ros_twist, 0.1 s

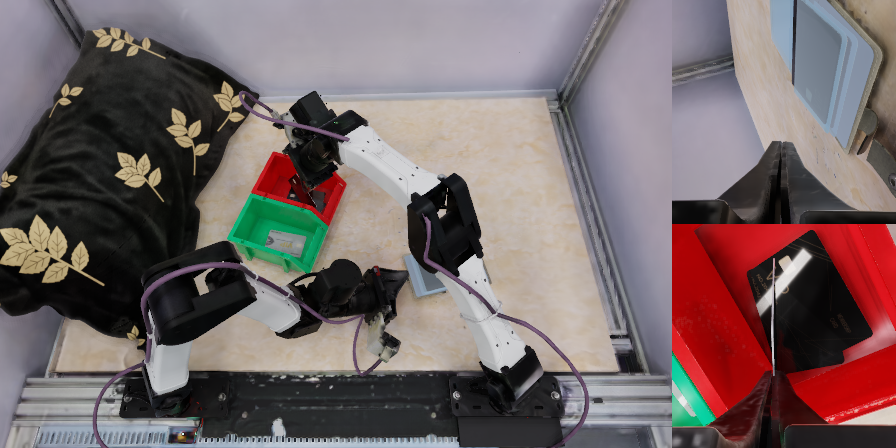R 425 69 92, 26 46 -85, 65 -74 -20, 0. L 216 -131 68, 22 -90 -38, -9 37 -93, 0. Camera -161 -34 953, 49 4 -87, 0 -100 -4

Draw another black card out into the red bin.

right_twist: {linear: {x: 0.000, y: -0.001, z: -0.033}, angular: {x: -0.04, y: -0.01, z: 0.01}}
right_gripper: {position: 0.000}
left_twist: {linear: {x: 0.004, y: 0.001, z: -0.001}, angular: {x: 0.00, y: 0.00, z: 0.00}}
left_gripper: {position: 0.000}
